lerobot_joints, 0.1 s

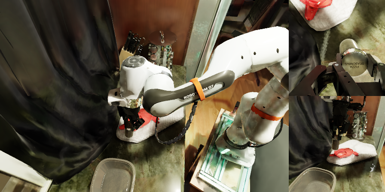R joints 17 -4 17 -117 7 121 -52, 457 339 234, 3 15 -99, -99 14 -1, 44. Camera 207 598 880, 35 -53 -78, -84 -55 0
{"j1.pos": 16.9, "j2.pos": -3.7, "j3.pos": 17.4, "j4.pos": -117.3, "j5.pos": 7.1, "j6.pos": 120.8, "j7.pos": -51.8, "grip.pos": 50}

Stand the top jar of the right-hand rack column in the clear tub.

{"j1.pos": 23.1, "j2.pos": 12.0, "j3.pos": 22.1, "j4.pos": -98.9, "j5.pos": -4.9, "j6.pos": 112.3, "j7.pos": -37.4, "grip.pos": 4}
